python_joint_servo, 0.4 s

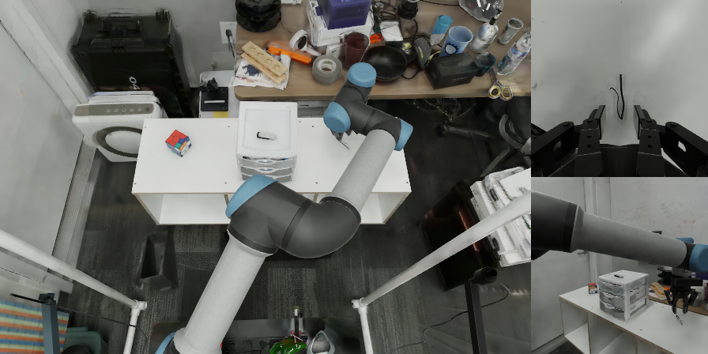R joints -212 -32 46 -104 -90 114, 784 -333 49, 0 -1 -100, -56 83 -1, 32. Camera 89 -74 1116, 45 1 -89, 0 -100 -1
arm.servo_j([-3.699, -0.552, 0.798, -1.819, -1.576, 1.986])
arm.gripper.move(0.032)

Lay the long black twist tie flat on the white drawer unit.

arm.servo_j([-3.698, -0.525, 0.800, -1.839, -1.573, 1.996])
